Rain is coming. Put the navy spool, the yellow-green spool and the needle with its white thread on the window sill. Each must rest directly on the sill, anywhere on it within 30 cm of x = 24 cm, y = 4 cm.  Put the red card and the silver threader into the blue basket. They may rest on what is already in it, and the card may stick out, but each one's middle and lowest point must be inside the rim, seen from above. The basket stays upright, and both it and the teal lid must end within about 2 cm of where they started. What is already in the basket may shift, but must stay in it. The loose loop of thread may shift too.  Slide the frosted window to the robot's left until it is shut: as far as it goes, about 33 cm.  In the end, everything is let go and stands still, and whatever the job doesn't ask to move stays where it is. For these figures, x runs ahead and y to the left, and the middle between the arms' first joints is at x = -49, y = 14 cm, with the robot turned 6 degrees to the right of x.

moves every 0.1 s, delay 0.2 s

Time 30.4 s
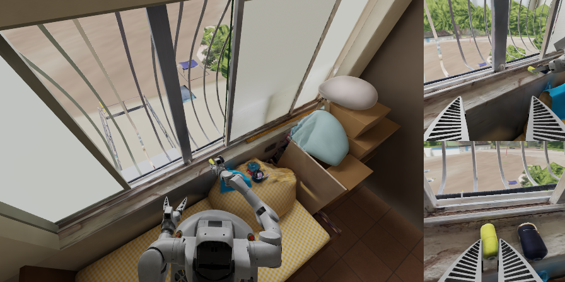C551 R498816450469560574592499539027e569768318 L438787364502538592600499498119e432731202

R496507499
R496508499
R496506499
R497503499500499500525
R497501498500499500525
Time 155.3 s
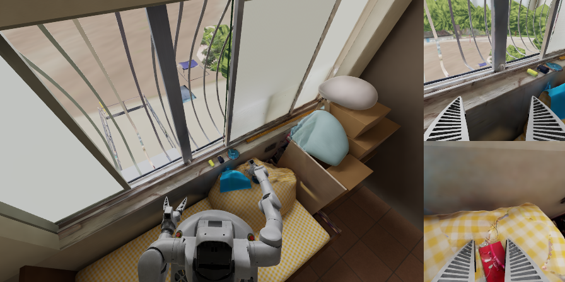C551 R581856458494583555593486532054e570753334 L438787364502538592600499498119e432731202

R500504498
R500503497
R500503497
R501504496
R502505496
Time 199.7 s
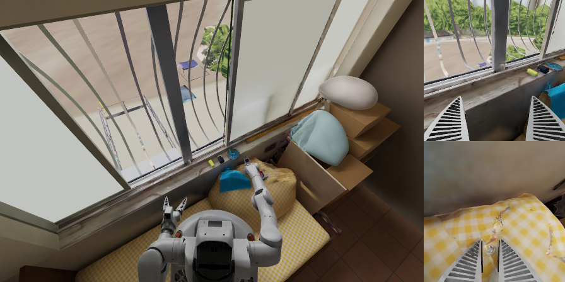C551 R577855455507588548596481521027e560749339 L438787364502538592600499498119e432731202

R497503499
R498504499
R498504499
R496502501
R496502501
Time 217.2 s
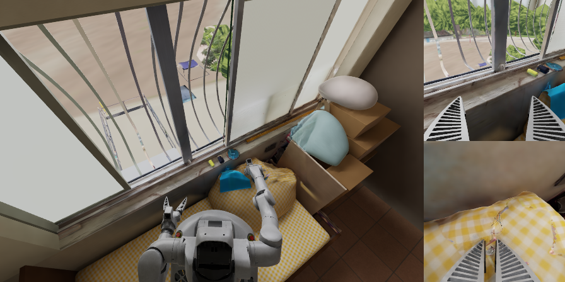C551 R578857456503587549598488515018e562749339 L438787364502538592600499498119e432731202

R499498499499492496508
R500498500500494496505
hold
R500501500
hold
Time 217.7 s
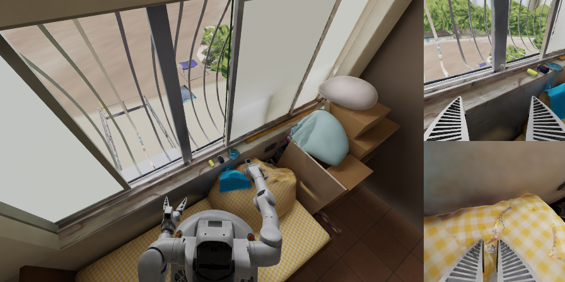C551 R577857455503587549596484522024e563750338 L438787364502538592600499498119e432731202

R500502500
R500503500
R500503500
R500500500
R500500500
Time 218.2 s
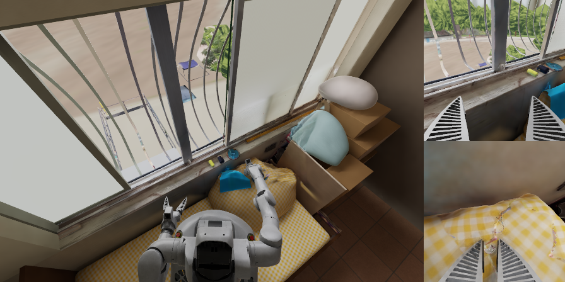C551 R578857455504587549596484522024e563751338 L438787364502538592600499498119e432731202

R499495501
R499495501
R499497501
hold
R499498502
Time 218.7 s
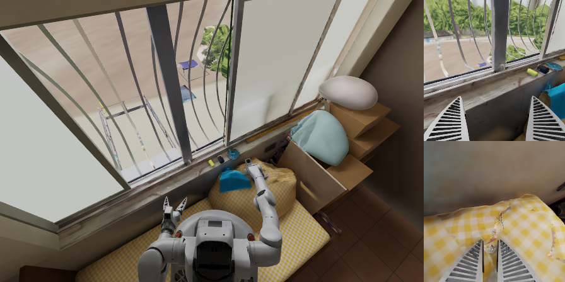C551 R578857455504587548596484522024e563750338 L438787364502538592600499498119e432731202

R499498502
R499499503
R499499503
R499499503
R499499504
R499499504
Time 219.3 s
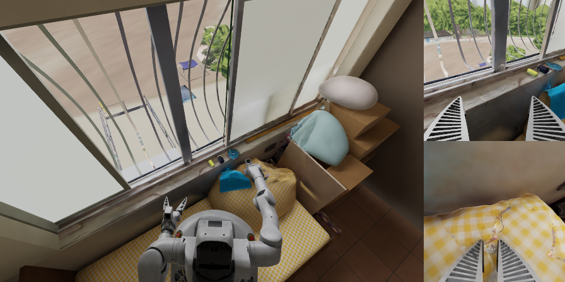C551 R578857455504587548596484522024e563750338 L438787364502538592600499498119e432731202

R499498503
R499499503
hold
R500500502
hold
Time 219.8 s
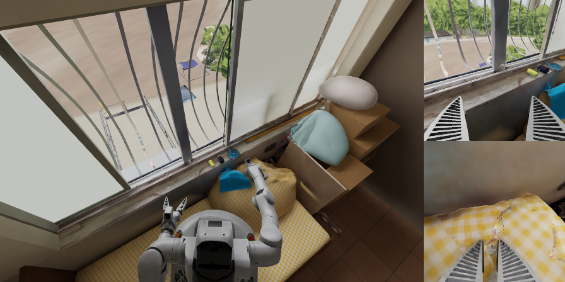C551 R578857455504587548596484522024e561749339 L438787364502538592600499498119e432731202

hold
hold
hold
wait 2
R500500501500501500495
R501499501500501500495
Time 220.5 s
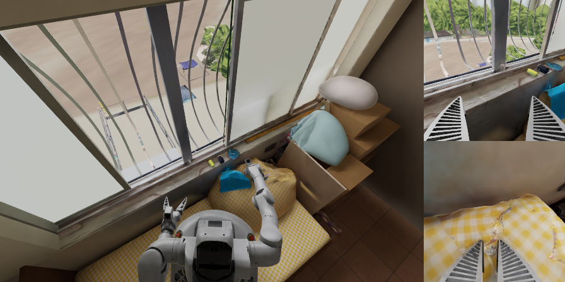C551 R578857456504587549596484522024e561749339 L438787364502538592600499498119e432731202

hold
hold
R501502498
R500502498
R499499501
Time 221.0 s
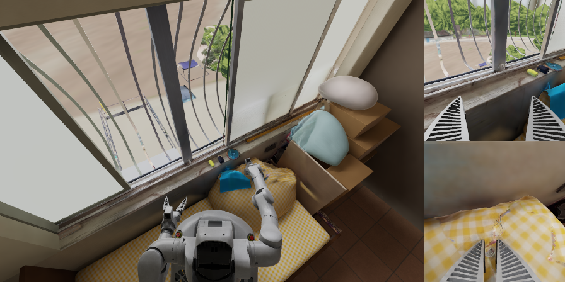C551 R578857456504587549596483521020e560748340 L438787364502538592600499498119e432731202

hold
hold
hold
hold
R499498501
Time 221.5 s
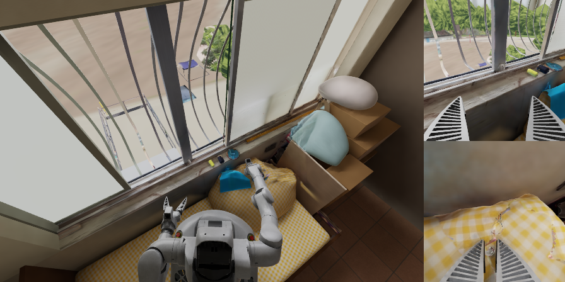C551 R578857456504587548596484521020e560748340 L438787364502538592600499498119e432731202

R499497501
R501498499
R502500498
R502501498
R501501498
R499500500501502502500
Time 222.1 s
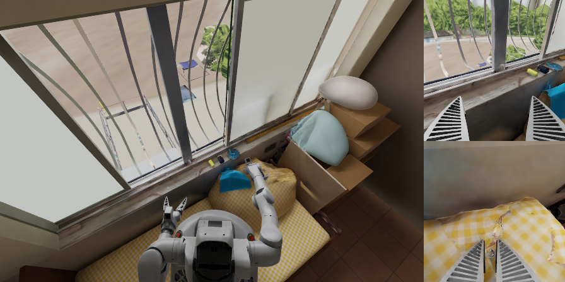C551 R577856457504587549596484522020e561748340 L438787364502538592600499498119e432731202

R499502500501503503500
R501505498501504502500
R499504500502504502500
R498503499501502502500
R501503497
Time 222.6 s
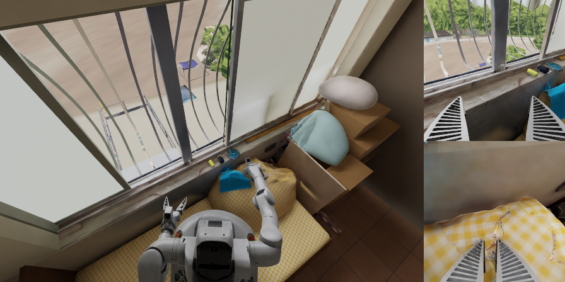C551 R577856457503586550597486518020e562749339 L438787364502538592600499498119e432731202

R501503498
R501502498
hold
hold
R500502499
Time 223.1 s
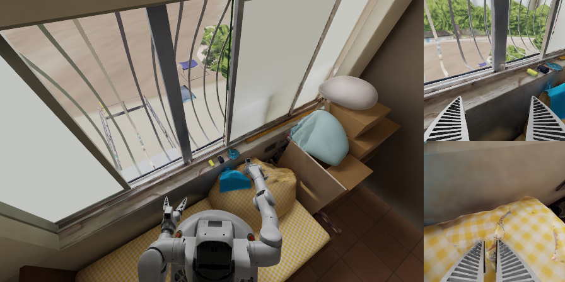C551 R576856458503586551598487517020e562750338 L438787364502538592600499498119e432731202

R500501499
Re501503498
hold
hold
hold
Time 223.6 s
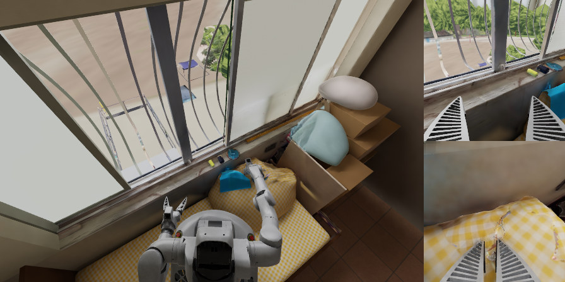C551 R576856458503586551598487516020e562750338 L438787364502538592600499498119e432731202

hold
R501502498
R502504497
R502504497
R502505497
R501504499
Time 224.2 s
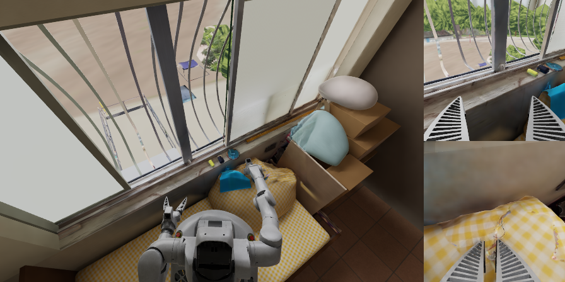C551 R576857457503586551598487516019e563750338 L438787364502538592600499498119e432731202

R501503499
R500502499e501503498
R500502499
R500502499
R500502499
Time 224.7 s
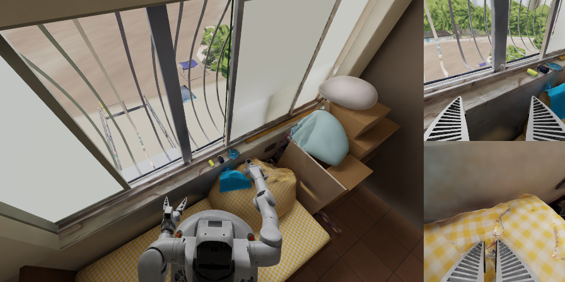C551 R577857457503586551598487516019e563751338 L438787364502538592600499498119e432731202

R500502499
R500502499
R500502499
R500501499
R500501499e502504497
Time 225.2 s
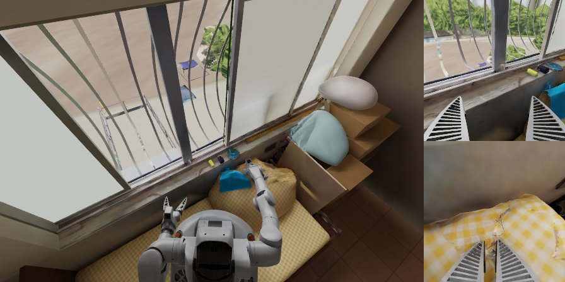C551 R577857457503586551598487516019e562750338 L438787364502538592600499498119e432731202

R500502498
R500501499
R500502498
R500502498
R500502498500500502500
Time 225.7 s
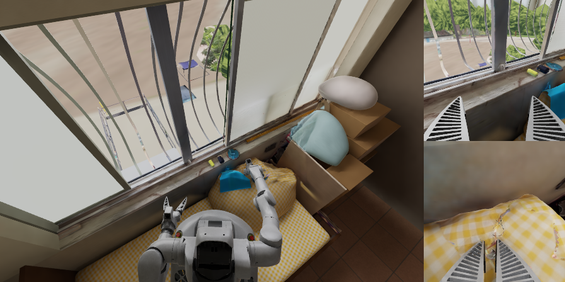C551 R577857457503586551598487516019e563751338 L438787364502538592600499498119e432731202

R499502498499500504500
R499502498499500503500
R500502498
R500502495
R501501494
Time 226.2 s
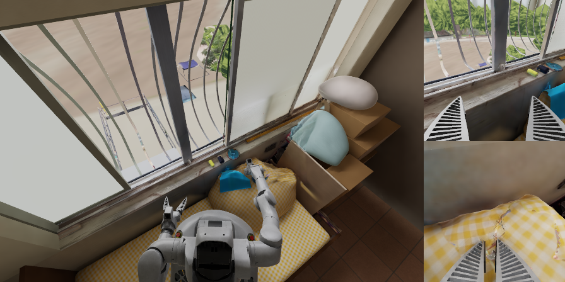C551 R577857457500586552598490516018e564750338 L438787364502538592600499498119e432731202

R501501494
R504501494
R504501494
R504501495
R503501497
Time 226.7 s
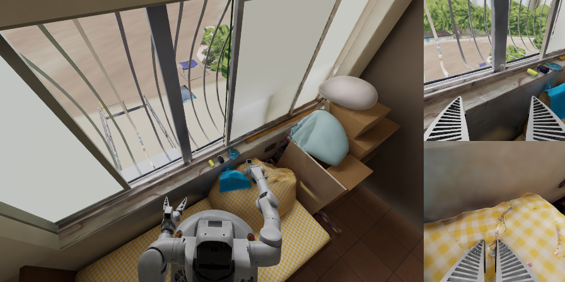C551 R576857456499586551598491517019e566752336 L438787364502538592600499498119e432731202

R503502497
R503502498
R503502498
R503501498
R503501498
R502501498
R502501498
R502501498
hold
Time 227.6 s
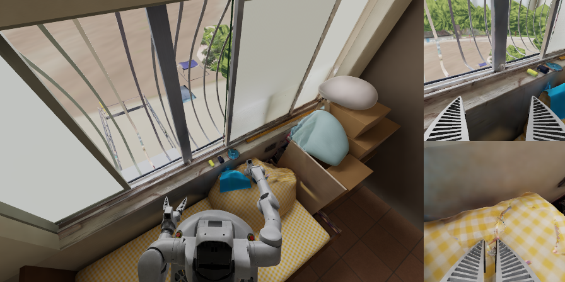C551 R577857455500586551598491517019e568754335 L438787364502538592600499498119e432731202

hold
hold
R500498500
R500495500
R500495500
R499497501
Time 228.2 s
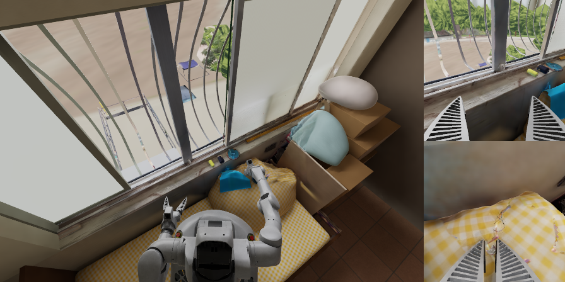C551 R577857454500586551598490516019e568754335 L438787364502538592600499498119e432731202

R500498502498501498506
R501498501495502496506
R500497502497500496500
R498497502
R498498502
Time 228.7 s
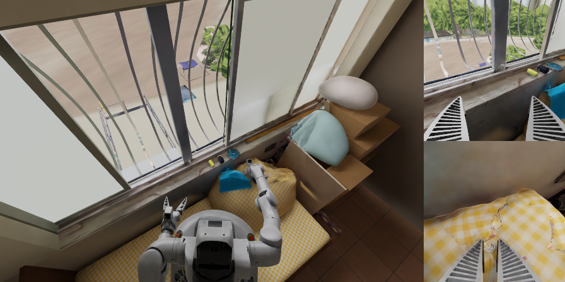C551 R578856454503588547598488515024e565751338 L438787364502538592600499498119e432731202

R498498502
R498498502
R498498502
R499499502
R499499502e497497502
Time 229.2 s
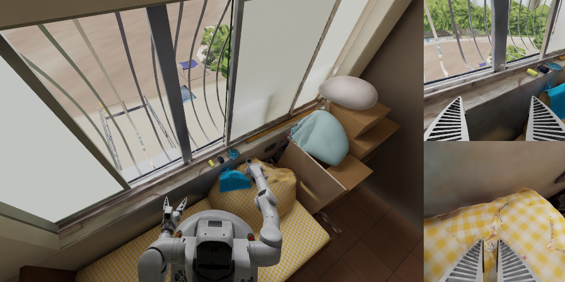C551 R578856453504588547598488515024e564750338 L438787364502538592600499498119e432731202

R499499502
R497499501
hold
hold
hold
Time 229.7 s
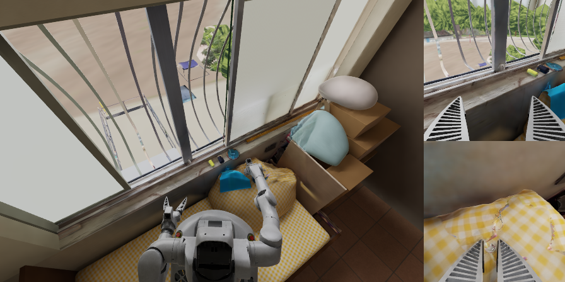C551 R578856454504588547598487516024e564750338 L438787364502538592600499498119e432731202

hold
hold
hold
hold
hold
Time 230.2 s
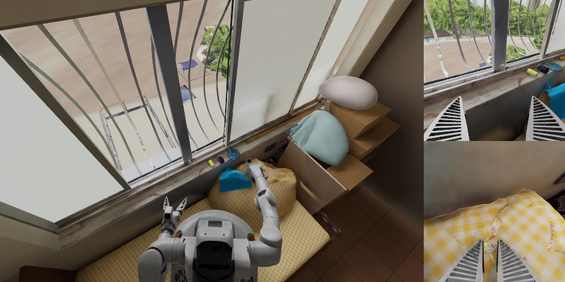C551 R578856454504588547598487516024e564750338 L438787364502538592600499498119e432731202

R499500501
R499501502500500501500
R499501503e490489508
R499500503e487488509
R496500503e492491507
R494502501e498494504
R498499502
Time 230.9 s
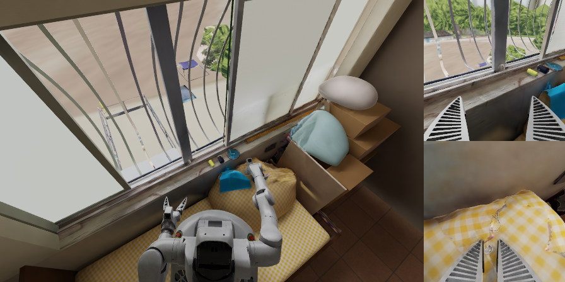C551 R579856455504588547598487515024e561748340 L438787364502538592600499498119e432731202

R498500501
R498500501e497494504
R499501501e495492505
R496504498e496493505
R497503499e498493505
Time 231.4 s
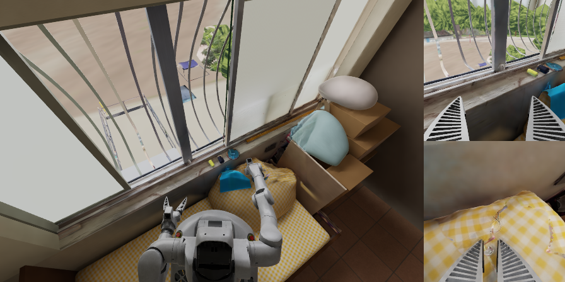C551 R578856455504588547598488515024e559747341 L438787364502538592600499498119e432731202

R498502501e499493505
R498502501e499493505
R498502500
R498502500
R498502500e499495503
